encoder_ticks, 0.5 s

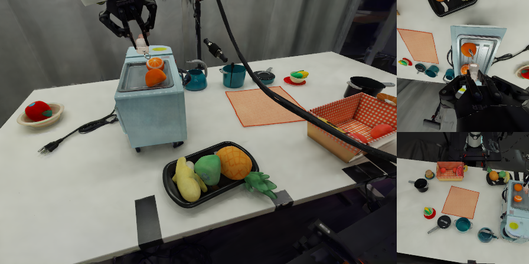R joints 21 36 11 -75 -28 117 51, 708 308 304, 28 -20 -94, 19 97 -15, 29. Camera 139 386 437, 72 -30 -63, -40 -91 -3
2284,2461,2175,1200,1724,3379,2626,29

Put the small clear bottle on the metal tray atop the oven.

2326,2624,2170,1406,1713,3324,2638,0
